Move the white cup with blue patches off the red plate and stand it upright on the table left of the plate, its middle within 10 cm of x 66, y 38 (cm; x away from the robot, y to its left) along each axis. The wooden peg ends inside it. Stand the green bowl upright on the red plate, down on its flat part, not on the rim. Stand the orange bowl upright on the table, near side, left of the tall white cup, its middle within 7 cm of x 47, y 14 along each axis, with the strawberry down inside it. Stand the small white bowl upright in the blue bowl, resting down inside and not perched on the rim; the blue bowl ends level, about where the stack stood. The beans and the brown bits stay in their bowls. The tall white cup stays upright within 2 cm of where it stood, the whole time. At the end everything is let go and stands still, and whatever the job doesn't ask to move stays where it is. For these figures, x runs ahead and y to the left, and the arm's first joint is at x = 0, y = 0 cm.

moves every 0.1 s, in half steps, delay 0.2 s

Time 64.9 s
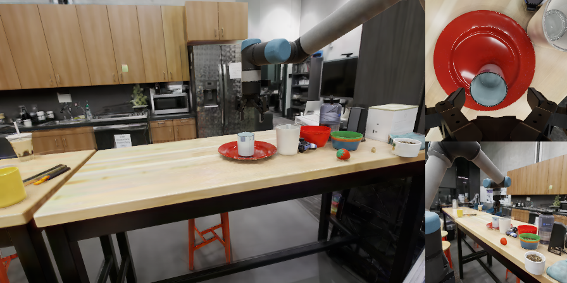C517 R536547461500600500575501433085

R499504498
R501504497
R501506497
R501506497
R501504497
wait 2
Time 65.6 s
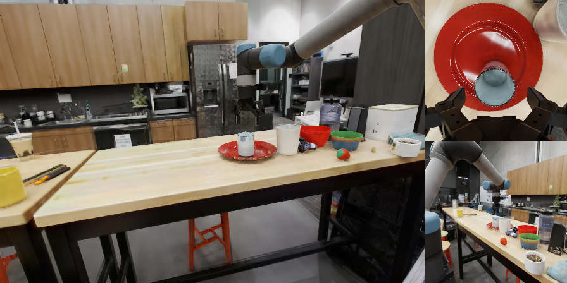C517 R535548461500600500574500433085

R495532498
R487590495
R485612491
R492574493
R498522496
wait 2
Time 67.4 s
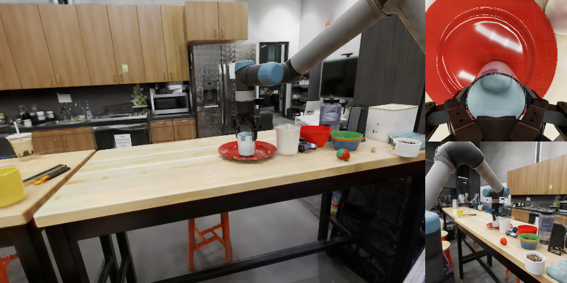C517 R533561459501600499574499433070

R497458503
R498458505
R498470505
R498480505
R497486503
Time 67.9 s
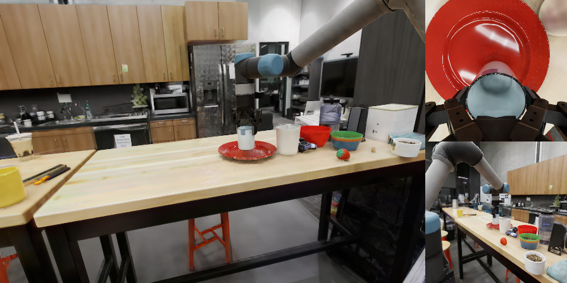C517 R533555459501600499575499433070

R499488503
R500488504
R499490503
R499494503
hold
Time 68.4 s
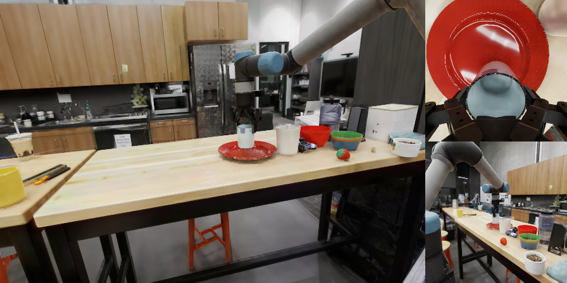C517 R533554460500600500575499433070

hold
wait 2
R475500494
R412500469
R337504435
R294512402
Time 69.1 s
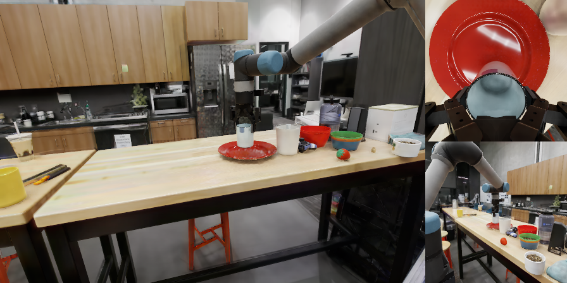C517 R528553458500600500574500433070

R303518389
R359518410
R434514451
R485512485
R501510497
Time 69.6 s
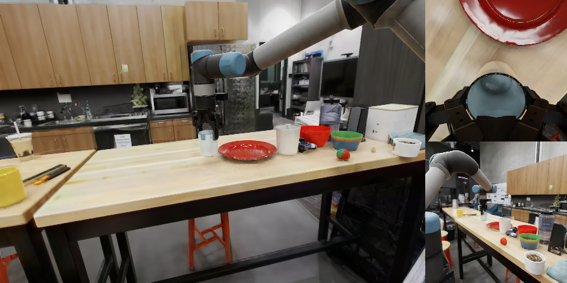C517 R492554439500600500574500433070

R499510498
R499510498
R499508498
R499504498
hold
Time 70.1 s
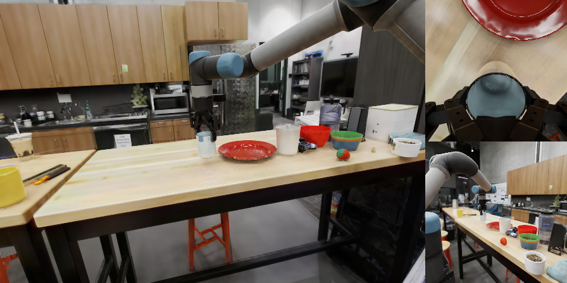C517 R492555439500600500574500433070

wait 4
R500518500
R500550500
R500564500
R502542499
R502514499
hold
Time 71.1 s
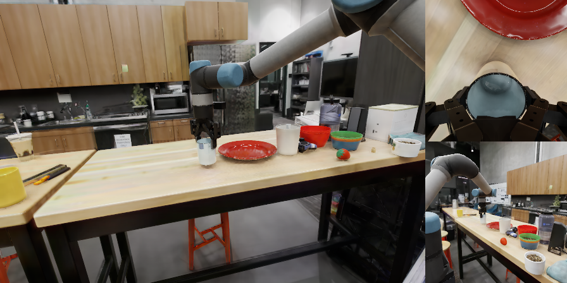C517 R491563439500600500574500433070

hold
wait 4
R500500500500500500515
R500498500500500500515
R500498500500500500515
R500498500500500500509
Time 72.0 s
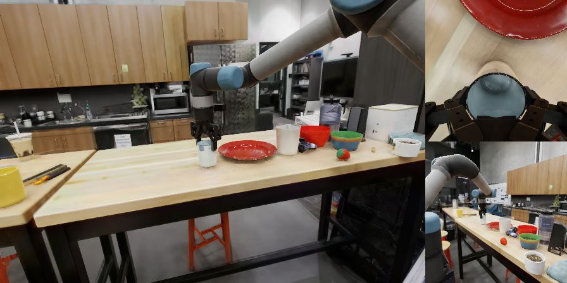C517 R492564439500600500574500433076

R500486500
R500474500
R500466500
R498464501
R498462501
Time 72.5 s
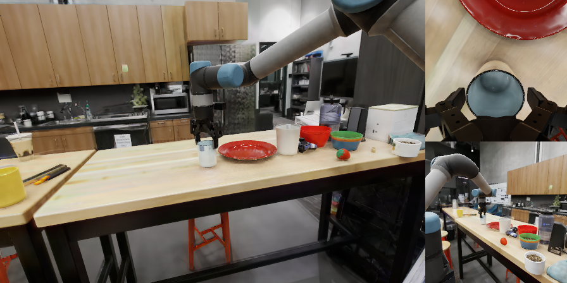C517 R492561439501600500574499433085

R499462503
R498460501
R496460502
R496460502
R499470503501500502460
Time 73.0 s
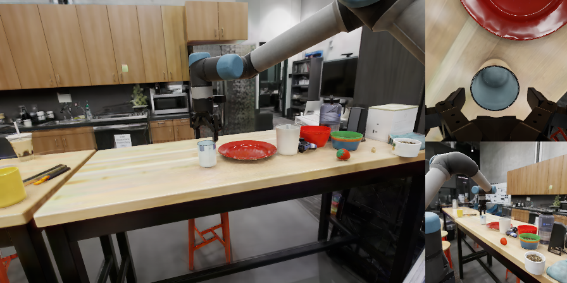C517 R492554439501600499575499433085

R498478501501500502460
R498486501501500502460
R498490501500500500460
R498492501500500500471
R498492501500500500480
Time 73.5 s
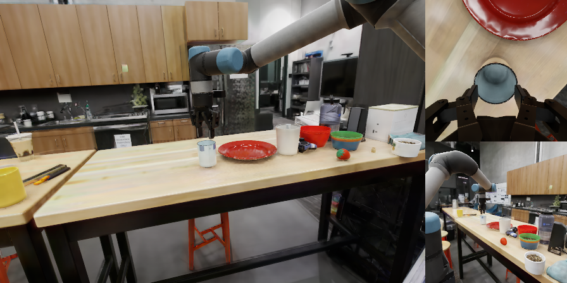C517 R492551439500600499575499433042

R500496500501500502495
hold
hold
hold
hold
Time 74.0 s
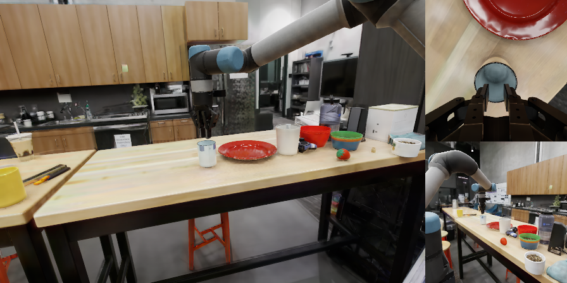C517 R492550439500600500575500433022

hold
R509498511
R537492534
R578484566499500503500
R623474594498500505500
R665468614496500506500
R704464623499500507500
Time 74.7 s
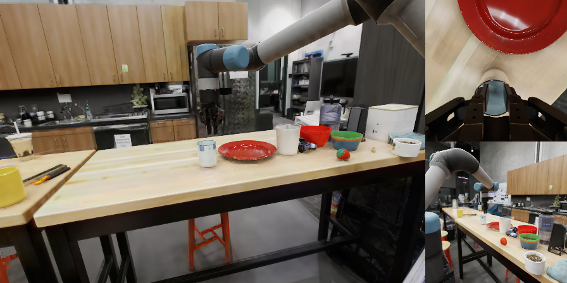C517 R503548449498600499575500433022

R736464620500500509500
R762466606500502511500
R781468585501502513500
R792472555505500511500
R792476525508500512500
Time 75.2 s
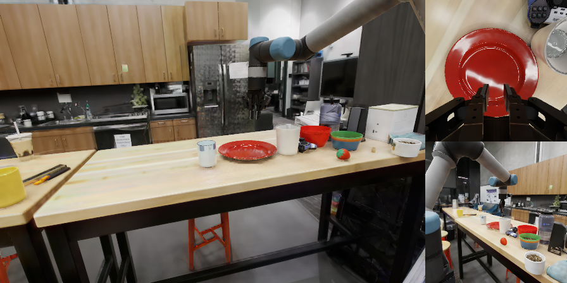C517 R558540475491600498574505433022

R783484496509500511500
R766492468511500510500
R741500447512500508500
R712506429514500507500
R682510423513502505500
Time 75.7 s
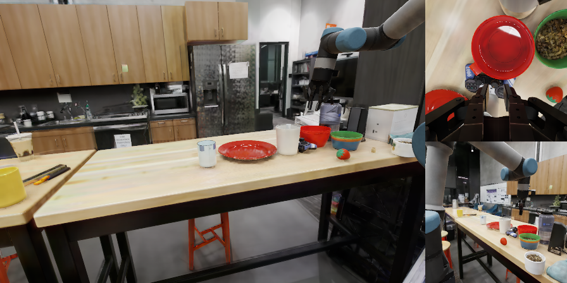C517 R621537473483598506573516434022

R650512420512502503500
R620514426512502501500
R590514436509500500500
R563514450507500501500
R536510468
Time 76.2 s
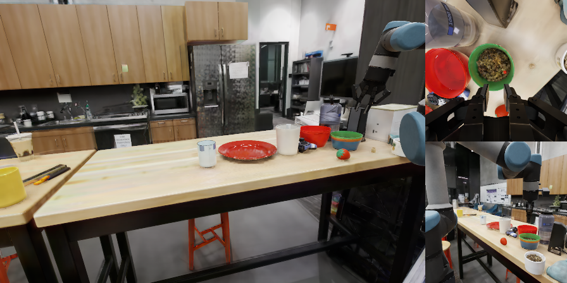C517 R655539457481597515572525435022

R516506486
R503502497
hold
hold
hold
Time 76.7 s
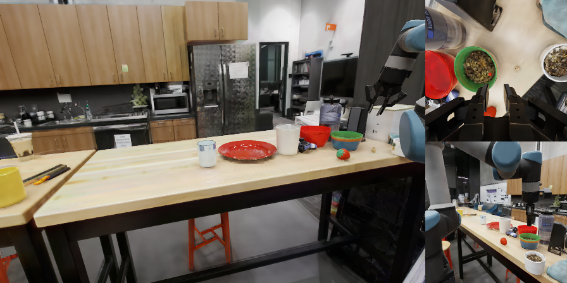C517 R659540453480597517572526435022

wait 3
R497516503
R496552515
R489594525
R481620526
R475618518
R480586509
R490542502
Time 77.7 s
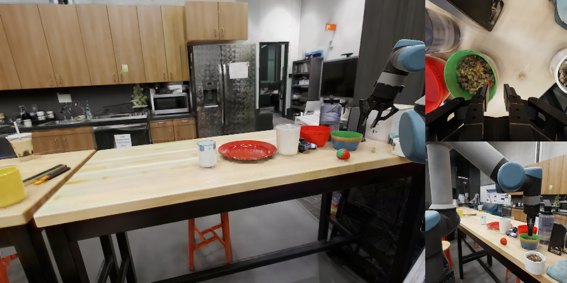C517 R657559457480596517572526435022

R497512499
hold
hold
hold
R500502500502500499478
R500502500502500499478
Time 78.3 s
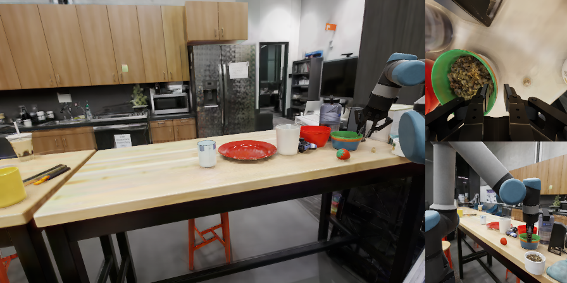C517 R656564457480597517572526435022

R500502500500500500479
R500500500500500500495
R500494500
R500488500
R500476500
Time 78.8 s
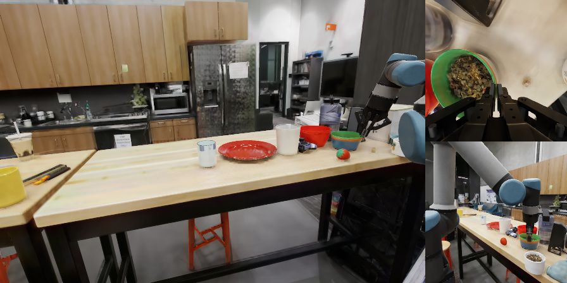C517 R656564457480596517572526436003

R501468502
R502464504
R502464504
R502464504
R502462504
